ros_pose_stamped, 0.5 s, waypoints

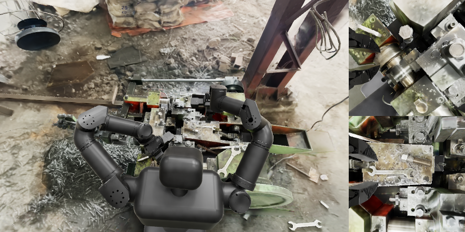R 526 -165 86, 0 0 -100, 100 0 0, 45. L 240 136 32, 0 0 -100, -67 -74 0, 27. Camera -179 20 1173, 55 2 -84, 6 -100 1
right_pose: {position: {x: 0.5261, y: -0.1651, z: 0.0857}, orientation: {x: 0.706, y: 0.708, z: -0.001, w: 0.001}}
right_gripper: {position: 0.0450}
left_pose: {position: {x: 0.2397, y: 0.1365, z: 0.0318}, orientation: {x: 0.933, y: -0.359, z: 0.002, w: 0.000}}
left_gripper: {position: 0.0272}

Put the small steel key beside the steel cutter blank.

right_pose: {position: {x: 0.5262, y: -0.1650, z: 0.0857}, orientation: {x: 0.706, y: 0.708, z: -0.001, w: 0.000}}
right_gripper: {position: 0.0465}
left_pose: {position: {x: 0.2031, y: -0.0003, z: 0.0280}, orientation: {x: 0.997, y: -0.075, z: 0.001, w: 0.000}}
left_gripper: {position: 0.0274}
